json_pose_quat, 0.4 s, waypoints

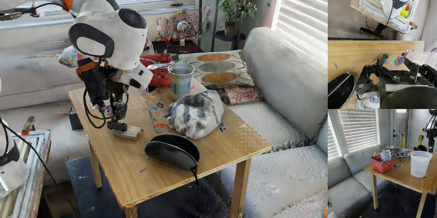R 377 -31 88, -24 26 -93, -26 91 32, 88. Camera 417 -823 647, 13 80 -58, 99 -16 0
{"arm": {"position": [0.377, -0.031, 0.088], "rotation": [0.103, 0.150, -0.972, -0.150], "gripper": 0.088}}

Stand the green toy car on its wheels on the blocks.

{"arm": {"position": [0.393, -0.027, 0.087], "rotation": [0.236, 0.325, -0.915, 0.030]}}
